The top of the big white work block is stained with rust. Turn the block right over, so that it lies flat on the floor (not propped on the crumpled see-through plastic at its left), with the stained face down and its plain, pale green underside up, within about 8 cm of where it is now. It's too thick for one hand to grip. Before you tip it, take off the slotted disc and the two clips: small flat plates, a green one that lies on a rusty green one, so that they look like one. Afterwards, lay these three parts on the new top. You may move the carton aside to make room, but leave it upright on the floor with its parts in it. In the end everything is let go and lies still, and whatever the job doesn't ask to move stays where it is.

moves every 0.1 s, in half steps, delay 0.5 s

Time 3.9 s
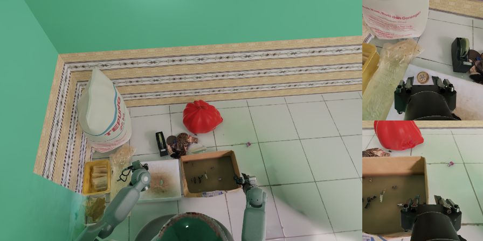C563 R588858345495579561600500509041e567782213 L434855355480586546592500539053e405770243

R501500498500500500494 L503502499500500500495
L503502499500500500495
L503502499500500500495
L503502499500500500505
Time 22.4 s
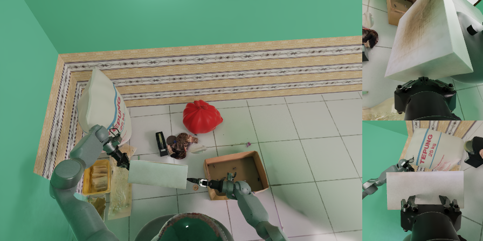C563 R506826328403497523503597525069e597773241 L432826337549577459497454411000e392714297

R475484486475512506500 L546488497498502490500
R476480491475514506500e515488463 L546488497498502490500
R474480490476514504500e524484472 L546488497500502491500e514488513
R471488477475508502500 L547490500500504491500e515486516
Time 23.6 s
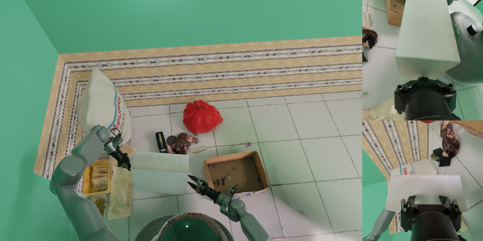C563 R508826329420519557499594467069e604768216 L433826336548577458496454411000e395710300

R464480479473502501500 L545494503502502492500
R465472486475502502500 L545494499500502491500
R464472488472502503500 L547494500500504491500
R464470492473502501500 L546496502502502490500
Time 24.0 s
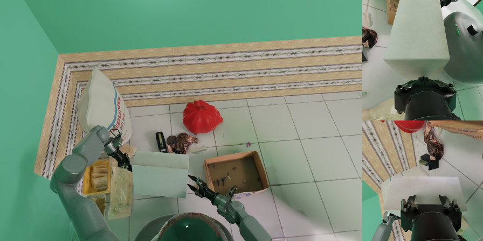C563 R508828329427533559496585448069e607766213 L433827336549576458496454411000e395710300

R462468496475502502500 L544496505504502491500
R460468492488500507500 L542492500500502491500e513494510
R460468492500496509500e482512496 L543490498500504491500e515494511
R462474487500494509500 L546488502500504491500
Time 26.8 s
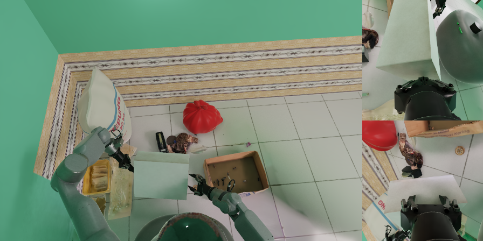C563 R509829328437558551495562422069e605767215 L434829337548578460496456410000e396709301

R460474486502494510500 L547486504500502491500
R460474486502494510500 L547486504501502489500
R460476486502494510500 L546486502501502489500
R460476486502494510500 L547486502501502489500
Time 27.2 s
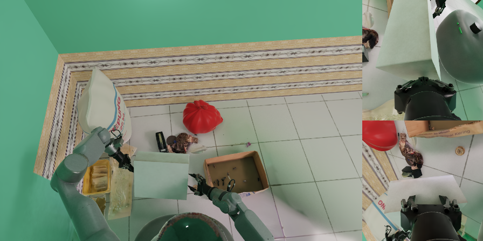C563 R509829328437559551496562422069e605767215 L434829336549577459496456410000e396709301

R462486487494494508500 L547498502502502490500
R463496485489494506500 L546508502507502490500
R462504487485496504500 L547514500510504489500
R461510484480496504500e464526512 L546516497510504489500
R461514484478496505500e456528513 L544520496510502489500
R461510493480498506500 L546522495510502489500
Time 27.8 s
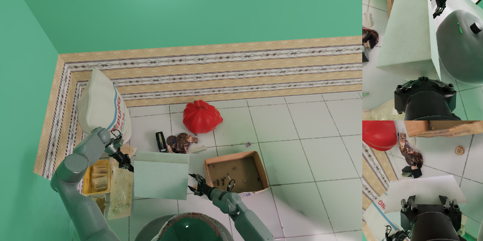C563 R509830328437559550495561421069e605768216 L434830337549578461496457410000e396709301

R462510496480498506500 L547522493510504489500
R464512492480496504500 L546522495510504489500
R462516487479496503500e449528518 L544522496511502490500
R460516486478496505500e440530514 L542522495511502490500
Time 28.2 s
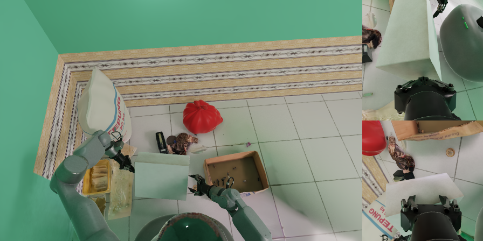C563 R509836327439568541497549413069e602771219 L434836337549581467496464407000e395711300

R460512495480500506500 L544522492510504489500
R465512499480500504500 L545524493510504489500
R465516495479498503500 L545524494511504490500
R464524483476496504500e453518529 L545522494511502490500
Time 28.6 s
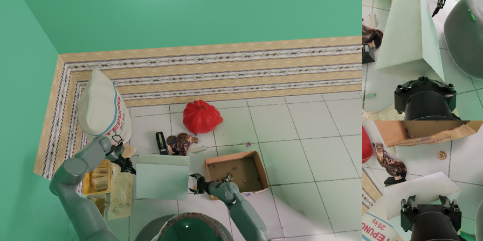C563 R510843326442576530497535406069e596774225 L435843337549583473495472404000e394713298

R465532477474498503500e450518527 L544528485509504491500
R465528481474500503500 L543530478506504492500
R467522491477498502500 L544526487509504491500
R467520495479498503500 L544526492511504492500
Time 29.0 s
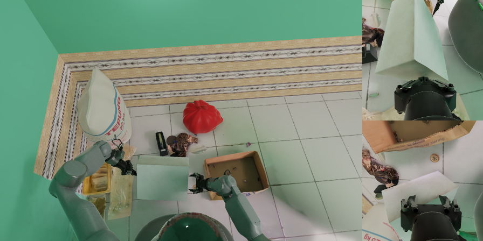C563 R510847329444580521495522403070e589778230 L434849338550584481495481402000e393715297

R467520491479498503500 L543524489509504491500
R467518491480498504500 L544522487507504490500e502526492
R467512495485500504500 L542518491507504490500e502524492
R466508497487500505500 L541512497507502490500
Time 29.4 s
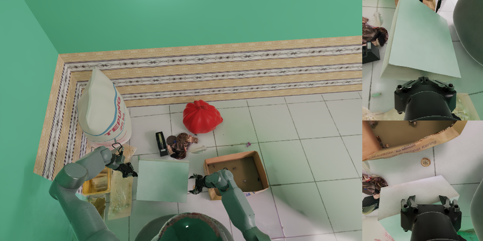C563 R510856326446584507494504400070e583779238 L435856338551585487495488401000e393718296

R474500499493498506500 L531506499504504491500
R486500496497498505500 L527502499502504492500
R499502493 L511506501501502494500
R515506492 L495510502
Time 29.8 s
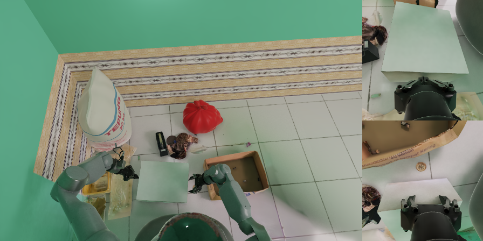C563 R510862325449586495493490401070e580779246 L435863337551586492494495400000e393722294

R530508492 L479510503
R545510493 L460508506
R532506493 L467504504e497516488
R513504495 L488504503e495510491
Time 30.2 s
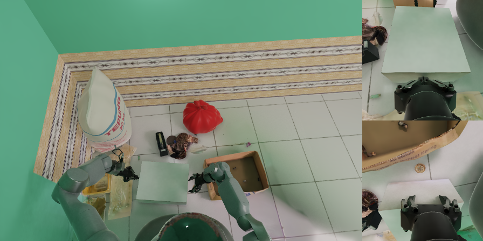C563 R510863326447585493494488401070e579779248 L435865337553584494493497400000e393724293

R500502496
hold
hold
hold
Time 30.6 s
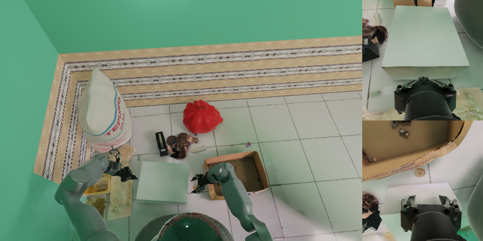C563 R516864325447584493494488401069e581778247 L430866337554584493492497400000e394727293

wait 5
L492500518496478505524
L484500534491456509524
L483496541491446509519
L486496544491444509505
L490498544491444509500
L492496545491442509500
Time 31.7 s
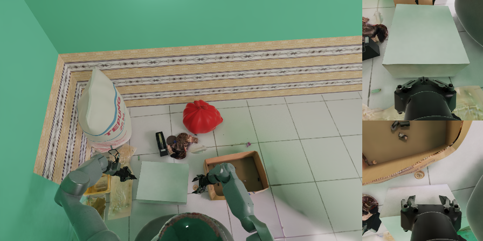C563 R516865324446584492494487401069e582778247 L429867339553584496499495400005e392728291

L495498544491442509500e484502482
L497498545491444509500e490508484
L503498546491442509500
L502498547493442510500
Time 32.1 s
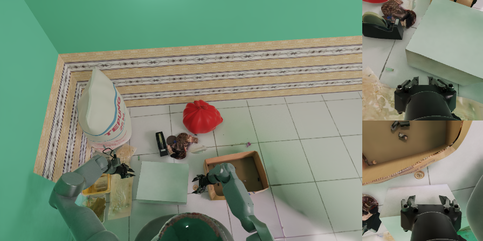C563 R516865324446584492494487401069e582778247 L425867349545589511541491409024e389726289

L508500548491444509500
L510502549491446509500
R507514503502500490483 L508504554493444510500
R515530505508500479483 L504508553490442511500
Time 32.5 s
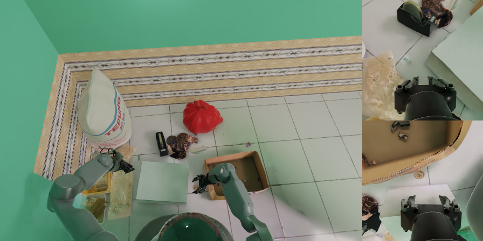C563 R516865324446584492494487401069e582778247 L422867359529593521577491436024e388727287

R517544510512500470488 L507516547491446509500
R520552509512498464500 L507522545493448510500
R514554507510498469500 L505548527497470507500
R507552508509498476500 L513568519499492502500
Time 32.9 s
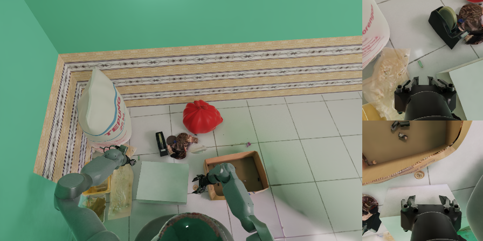C563 R517866324449586493494488401064e582778247 L423868369512596524597494475024e394731290

R506540507505498485500e492498516 L493562506
R496528503e499496517 L483542503
R504516506 L480522504
R505512503 L489512499
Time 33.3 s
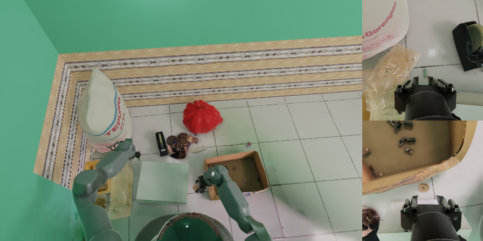C563 R522876326470595500492497400053e580779247 L427873377500598521600499507024e407740295

R500504504 L493506501
R501506503 L494506499e507494508
R502506501 L496506498501500503489e506494507
R503508499e513494510 L495508496501504503489
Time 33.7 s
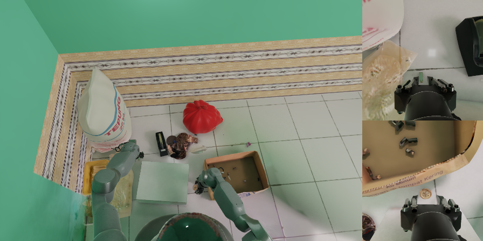C563 R522883327476597501493500400053e578779249 L428882378499598520600499508024e418746297

R500500500 L500500500500500500500
R500500500500500500500 L500500500500500500506
L501488503500500500507
L498488499500500500505
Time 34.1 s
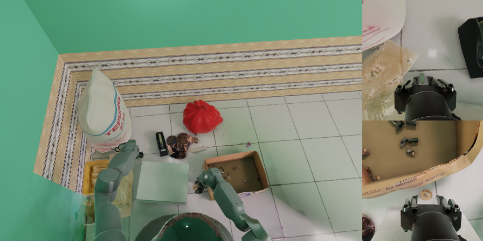C563 R522883327476597502493500400052e578778250 L427883379499598521600499509023e421746298

L501494503501500498493
L504502502500500500493
L502504501500500500495
L497504501
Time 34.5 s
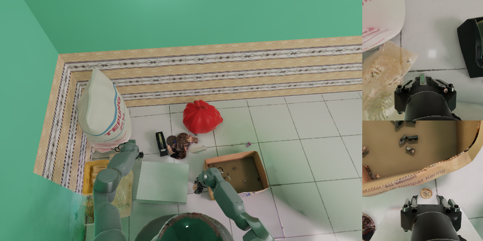C563 R521883328475597502493500400052e579778251 L427883379499598521600499508019e420746298

L494502499
L496500498
hold
hold
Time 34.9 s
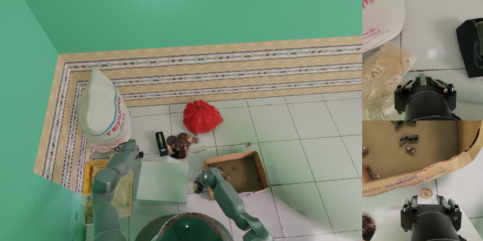C563 R521883328475597502493500400052e579778251 L428882379500598521600498508014e419746298

hold
L497502501
L500504500
hold
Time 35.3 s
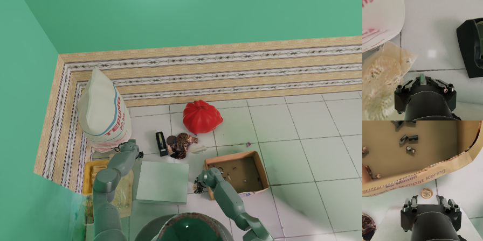C563 R521883328475597502493500400052e579778251 L427882379500598521600498508014e419746298

hold
hold
hold
L500504500
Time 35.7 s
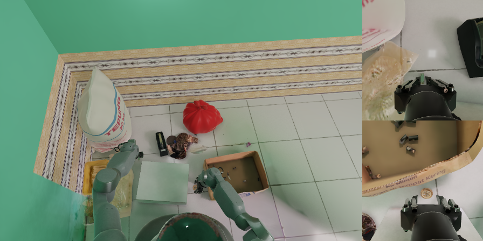C563 R521883328475597502493500400052e579778251 L427882379500598521600499508014e419746298

L500504500
hold
hold
hold
hold
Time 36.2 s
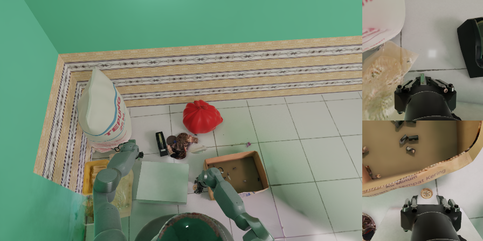C563 R521883328475597502493500400052e579778251 L427883379500598521600499508014e420746298

L500504500
L500506500
L499506497
L499506493
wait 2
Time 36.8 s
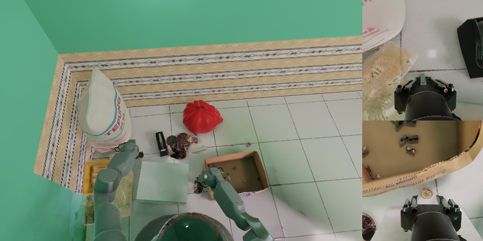C563 R521883328475597502493500400052e579778251 L427883380500598521600499508014e421747298

hold
hold
hold
hold
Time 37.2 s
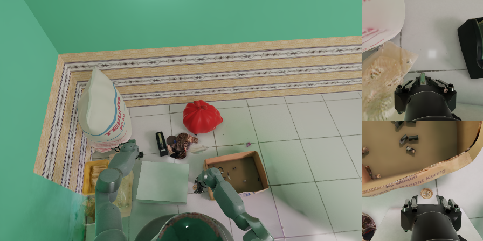C563 R521883328475597502493500400052e579778251 L427884380500598521600499508013e422747298

R504500502500500500493
R506498501500500500493
R506498501500500500480 L500502496500500500494
R503498499500500500483 L500502496500500500494
R496500498500500500489 L502500496
R495500497500500500495
R495498497500500500495
R495498497499500502495
R494488499499500502505 L503480499
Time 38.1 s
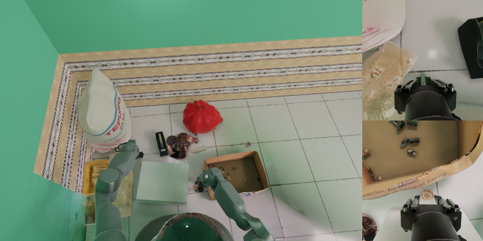C563 R523883328475597503492501400036e580778251 L427884379499598522600499508010e421747298

R496476500 L503460499
R498458504501500503500 L506426507503508499500
R500450504502500505500 L514408507504518497500
R500438504502500505500 L521390503508538497500
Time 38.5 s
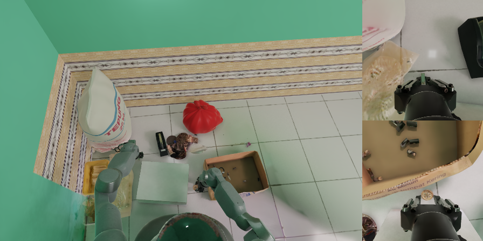C563 R522883328475597503492501400036e580778251 L427884379499598521600499508010e419746297

R500430504502500505500 L522384495510554498500
R499422506501498507500 L527390484509560495500e425398489
R500416504501498507500 L532398479511560496500e441400490
R500414509504500506500 L532428469505558504500
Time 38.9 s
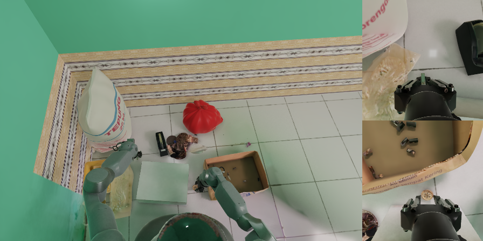C563 R522877327473596502492500400036e583777250 L425872378500598521600499503010e407737296

R498412508504500506500 L539454459499558511500
R482418509503500508500 L549474457498558514500
R468424516503500508500 L544486454497556516500
R442448524504500506500 L551496447497556516500e530454536
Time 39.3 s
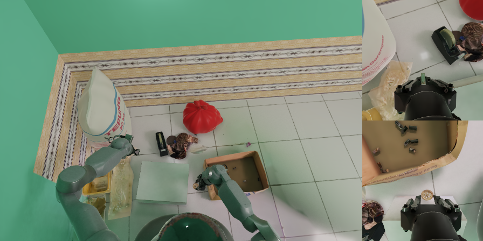C563 R522863327469595501493499400036e588776248 L429850377511596527593499463010e393720294

R426470527 L554498446497558516500e538452542
R415490522500498504500 L557500439496560518500
R416500523499498506500 L561500436496556518500
R433516520501500503500 L558506441496556518500
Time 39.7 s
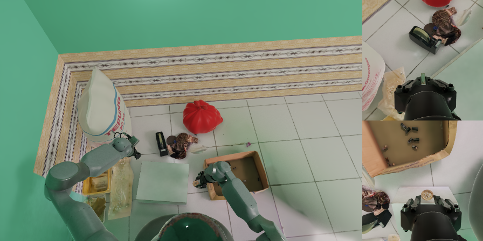C563 R519847328465594502493500400036e590774249 L436844367511597520569507428010e391709297

R447528515501500498500 L548510450497558516500e571466546
R466534506499500493500e474498528 L527526471498552510500e567476540
R480534506500500491500e483494527 L507536490499548506500
R492528503499498493500 L492538503500524504500
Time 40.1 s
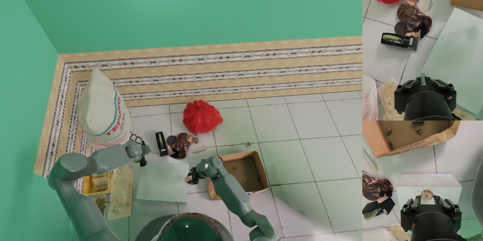C563 R505844333462593503493500400036e584775255 L447844355505599514533512406010e399702304

R494520499 L496534505
R496506505 L498518508
R497498505 L500504509
R497496505 L502496510
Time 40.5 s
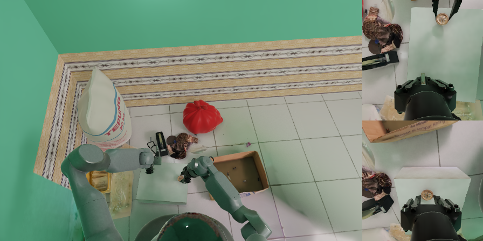C563 R498851335466594503492501400036e577776259 L455849348502599511494511401010e410699311

R497496505 L503496508
R497496505 L504496506
R497496505 L502496505
R496496503 L500498504
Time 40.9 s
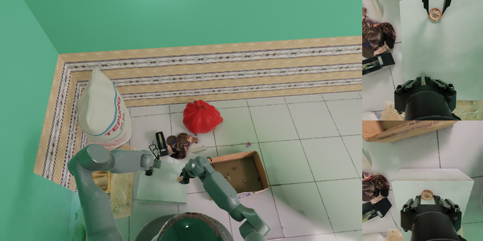C563 R497854334468595502493500400036e576776260 L454854347501599510492511401010e413702312

hold
hold
hold
hold
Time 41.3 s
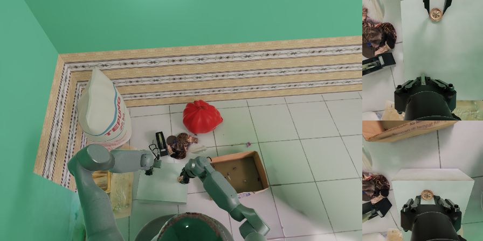C563 R497854335467595502493500400036e576776261 L454854348501599511492511401010e413702312

R499500502 L500504500
L500506500
R500502500501500498521 L499508497502502501511
R501504498501500498521 L498508495502502501511
R501498498500500500515 L498508481500500500508
R500492500 L497508470e504494502
R505478498500500504500 L495508458e504492502
R513466500499500506500 L494508451
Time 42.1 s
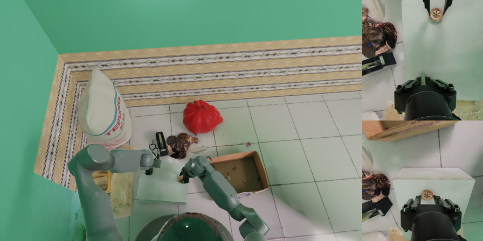C563 R497854335468595503493500400040e576776261 L454854349501599512491512401012e413702312

R529450498500502509515e544492487 L494492457
R537440497502502514515 L493476464
R564438499502500514510 L487450490497500501531
R583438497502500514500 L483434503498500499531
